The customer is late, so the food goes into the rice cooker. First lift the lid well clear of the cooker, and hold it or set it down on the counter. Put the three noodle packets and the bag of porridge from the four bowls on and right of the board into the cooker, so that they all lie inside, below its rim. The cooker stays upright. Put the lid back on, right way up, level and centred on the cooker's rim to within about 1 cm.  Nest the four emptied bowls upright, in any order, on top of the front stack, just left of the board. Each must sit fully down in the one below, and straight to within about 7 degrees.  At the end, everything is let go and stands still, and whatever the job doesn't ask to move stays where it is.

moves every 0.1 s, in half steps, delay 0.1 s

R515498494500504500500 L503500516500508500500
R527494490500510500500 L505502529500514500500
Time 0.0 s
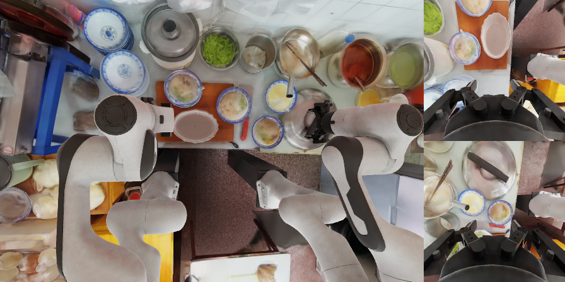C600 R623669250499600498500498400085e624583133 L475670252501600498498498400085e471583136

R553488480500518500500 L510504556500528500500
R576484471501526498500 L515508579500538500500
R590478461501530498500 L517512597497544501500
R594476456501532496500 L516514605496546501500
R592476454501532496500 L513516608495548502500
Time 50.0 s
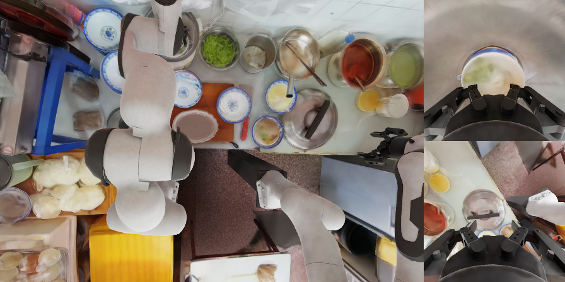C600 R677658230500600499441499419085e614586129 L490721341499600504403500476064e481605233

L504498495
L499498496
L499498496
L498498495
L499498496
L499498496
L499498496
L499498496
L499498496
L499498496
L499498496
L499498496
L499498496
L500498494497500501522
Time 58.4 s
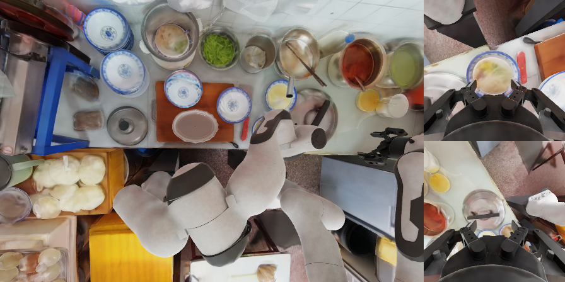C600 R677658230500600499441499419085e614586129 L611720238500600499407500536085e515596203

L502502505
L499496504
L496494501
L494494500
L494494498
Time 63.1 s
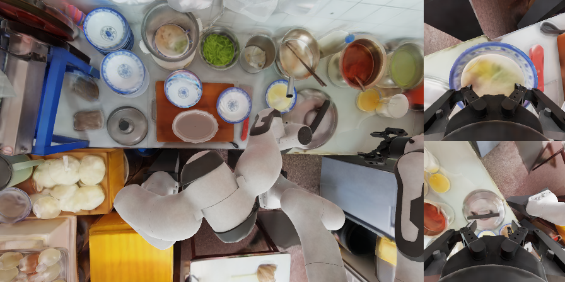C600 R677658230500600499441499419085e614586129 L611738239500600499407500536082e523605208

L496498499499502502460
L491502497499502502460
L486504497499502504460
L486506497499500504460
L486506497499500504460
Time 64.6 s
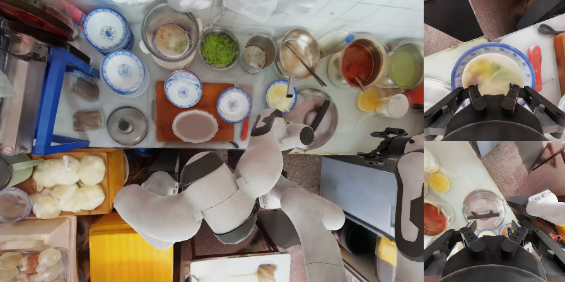C600 R677658230500600499441499419085e614586129 L610735240498600500407498536063e521603207

L460358529
L445380536499498496490
L431404540
L427428540
L426438542498500495490
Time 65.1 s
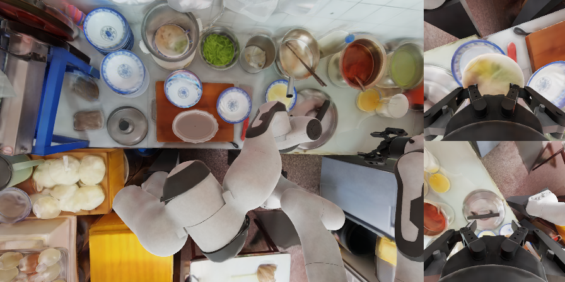C600 R677658230500600499441499419085e614586129 L601719250497600502406497534063e512594204

L429442541498500495490
L431440542498500493490
L432438544498500493490
L432436544500500494490
L433436547500500494490
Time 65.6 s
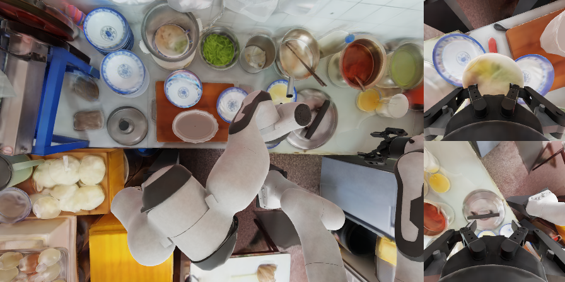C600 R677658230500600499441499419085e614586129 L587714260497600501406497533063e504590203

L433436547
L433436547500500494490
L433436547
L433438547
L434438545
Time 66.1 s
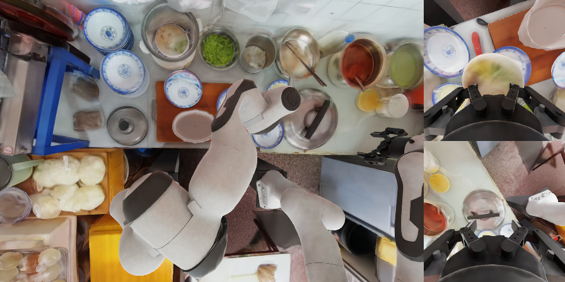C600 R677658230500600499441499419085e614586129 L574708272498600502405497532063e498586202

L436438545500500494490
L436438545500500494490
L436438545500500494490
L437438548500500494490
L437438548500502494490
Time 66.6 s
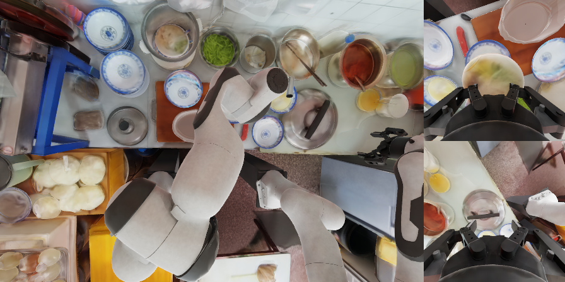C600 R677658230500600499441499419085e614586129 L560702283497600502405497531063e493584201

L439440549500502494490
L441440549500500494490
L444440552500500494490
L445440555499500491490
L446440558499502491490
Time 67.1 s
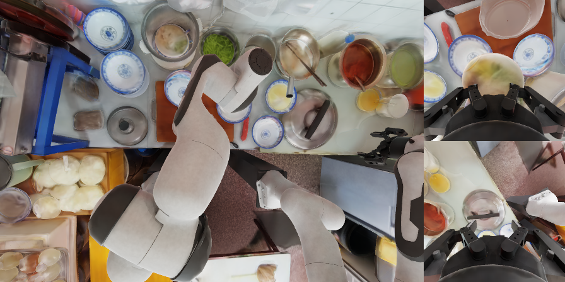C600 R677658230500600499441499419085e614586129 L545698293497600502405496531063e488583201

L446442559501502492490
L445444561501500492490
L447446560501500492490
L449448563501500492490
L449452563501502492490
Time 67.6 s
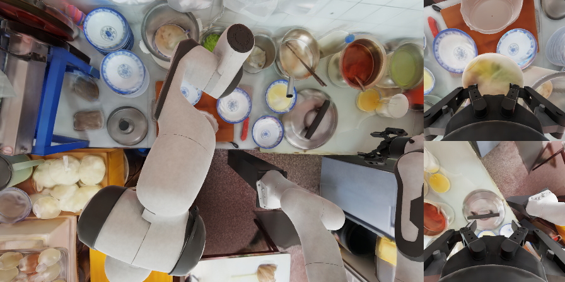C600 R677658230500600499441499419085e614586129 L530693304497600503404496529063e485583203

L449456567501502492490
L449462569501502492490
L450468571499502491490
L451472574499502491490
L450474576501502492490
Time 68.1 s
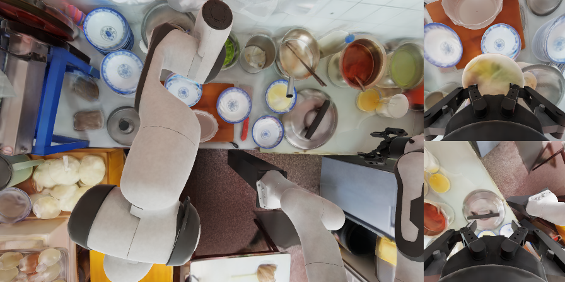C600 R677658230500600499441499419085e614586129 L516690314497600503404497529063e483584206

L450476578501500492490
L450476578501500492490
L450476578501502492490
L449476580501502492490
L451480580501502492490
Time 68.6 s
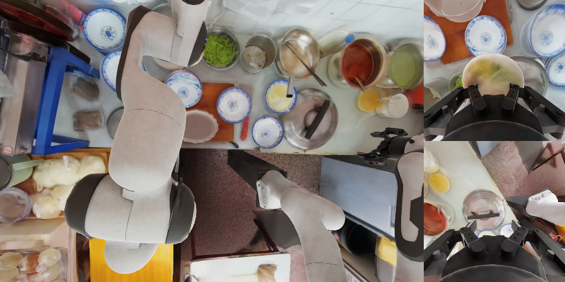C600 R677658230500600499441499419085e614586129 L502689325497600503404496528063e480588212

L450484582501502492490
L459506577501502492490
L464524572501502490490
L484548558501502490490
L498560548503502491490
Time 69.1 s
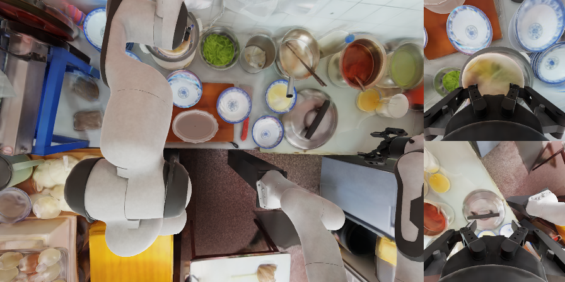C600 R677658230500600499441499419085e614586129 L490695334497600501404497527063e479593220

L511542542505502491490
L519536538507502492490
L519526538507502492490
L517522538510502491490e488520521
L517514536510502491490e487516519
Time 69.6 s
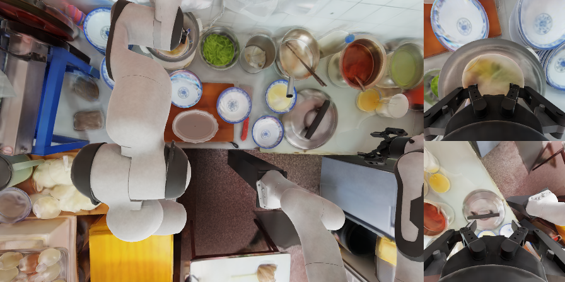C600 R677658230500600499441499419085e614586129 L489707336497600500404497527063e478598226

L515512535510502491490
L512506532509502493490
L512502532508502494490
L513498530508504494490
L515496531510504495490
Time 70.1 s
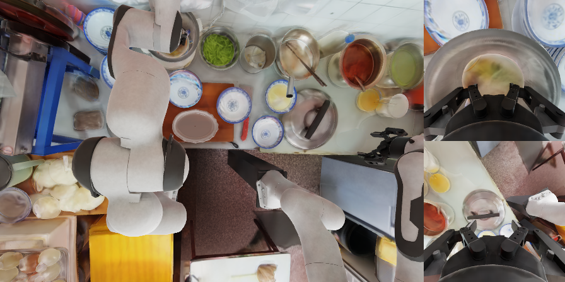C600 R677658230500600499441499419085e614586129 L489713336499600500404499527063e478600229

L514496532510504495490
L512496532510504495490
L511492529508502494490
L512488527508502494490
L512486527508502494490
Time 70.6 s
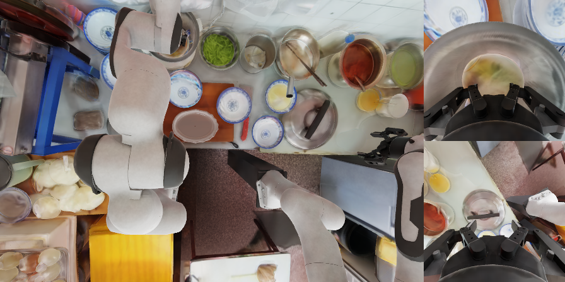C600 R677658230500600499441499419085e614586129 L489715337499600500404499527063e478601230

L512484527508502494490
L512484527508502494490
L512484527508502494490
L510486525508502496490
L508488520505502498490
L507492511
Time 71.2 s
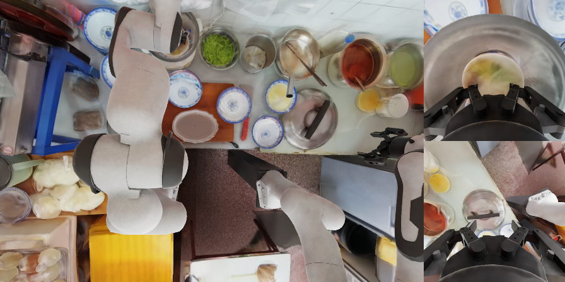C600 R677658230500600499441499419085e614586129 L490714340500600503404499528063e477601230

L504496506
hold
hold
hold
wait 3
L499500497500500500522
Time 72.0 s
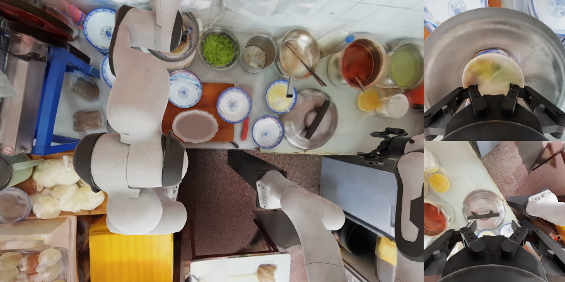C600 R677658230500600499441499419085e614586129 L491713341501600504404500528063e477601230

L499500496500500500522
L498484495500500500522
L498470493498500499516
L498432487498500499507
L497398478
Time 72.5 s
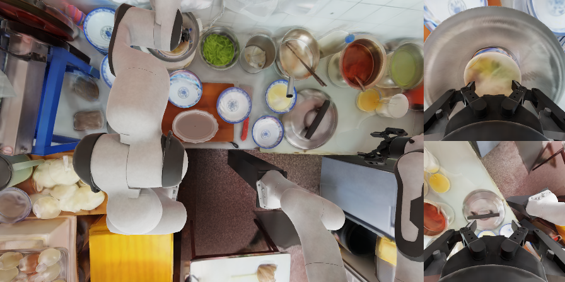C600 R677658230500600499441499419085e614586129 L490711342501600506404499528085e477600229

L508374465
L520364454
L543394443499502497500
L562430437504504495500
L577470429506502494500
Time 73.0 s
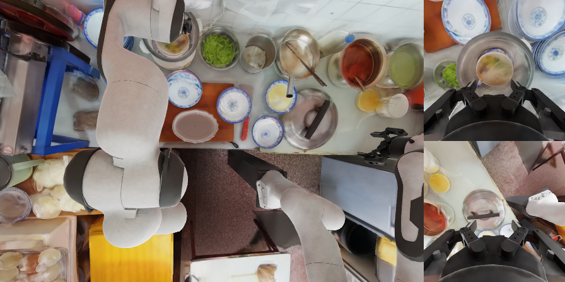C600 R677658230500600499441499419085e614586129 L495688340502600508405499531085e477593221

L584496421506502494500
L586508424508500494500
L584508423510500495500
L581506424511500493500
L579506424511500493500
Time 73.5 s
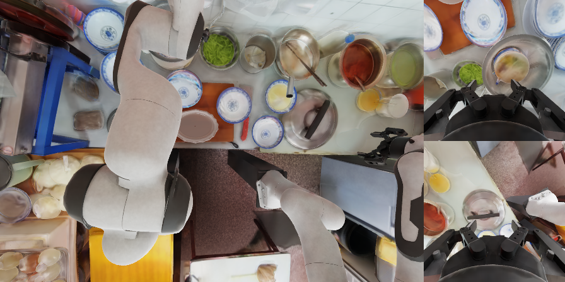C600 R677658230500600499441499419085e614586129 L512687332506599514406501535085e480588214

L577506423511500493500
L576508422513498494500
L576512422513498494500
L574514422511498493500
L571518423510500495500
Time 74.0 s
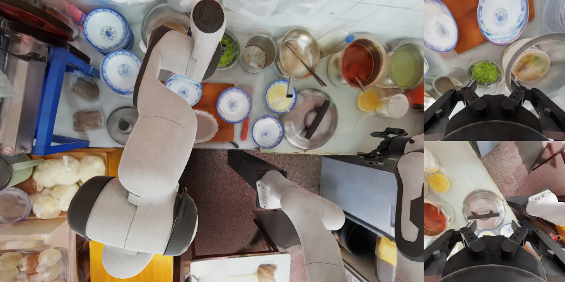C600 R677658230500600499441499419085e614586129 L528688324511597522408502538085e482585207

L569520424512500496500
L566522426512500496500
L566524426512500496500
L564524425512500496500
L564524427514500496500
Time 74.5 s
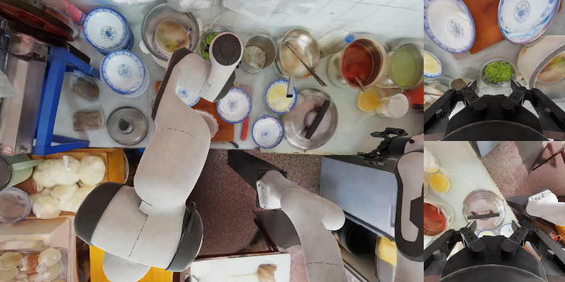C600 R677658230500600499441499419085e614586129 L544692314516594529409503541085e485584203

L564526427514500496500
L563526429512500496500
L563526429512502496500
L562524431512502496500
L563526433512502496500
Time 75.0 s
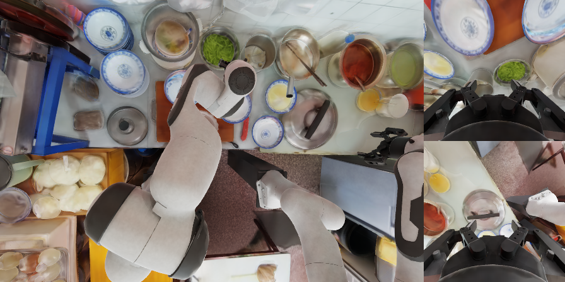C600 R677658230500600499441499419085e614586129 L559695305520591536411502545085e489583202

L563528435512500496500
L564532438513500494500
L568536439511500493500
L570538439511502493500
L569538441509502493500
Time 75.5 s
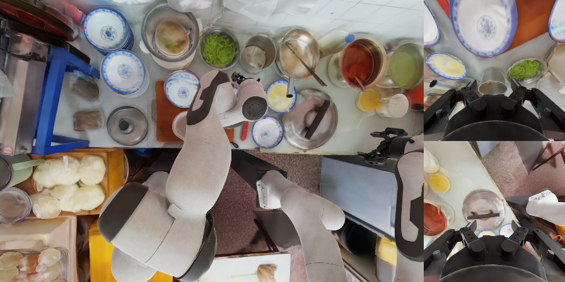C600 R677658230500600499441499419085e614586129 L573698294524587544412500548085e494584200

L570536444509502493500
L573534449510502491500
L577534455511502491500
L580536460511502491500
L583540463511502493500e573534498
